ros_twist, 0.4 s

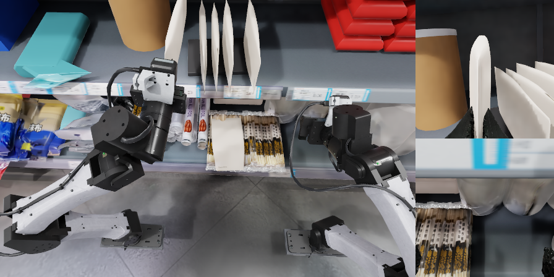R 279 -257 310, 84 0 -55, -2 -100 -2, 94. L 238 138 553, 97 -11 21, -8 -99 -13, 7. Camera -148 39 915, 51 3 -86, 4 -100 -1

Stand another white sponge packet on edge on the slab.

right_twist: {linear: {x: 0.000, y: 0.000, z: 0.000}, angular: {x: 0.00, y: 0.00, z: 0.00}}
right_gripper: {position: 0.094}
left_twist: {linear: {x: 0.063, y: -0.029, z: -0.018}, angular: {x: -0.06, y: 0.11, z: 0.16}}
left_gripper: {position: 0.000}
